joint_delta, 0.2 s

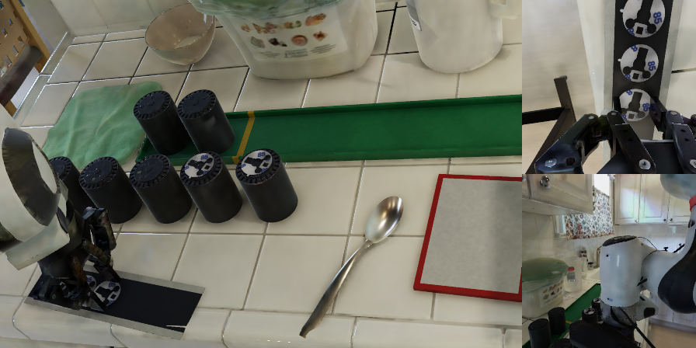R joints 42 36 0 -126 3 162 137, 397 358 19, 0 0 -100, 99 -12 0, 38. Camera 0 -202 708, 60 39 -70, 24 -92 -31

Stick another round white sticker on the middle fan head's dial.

R499384495462497424499462
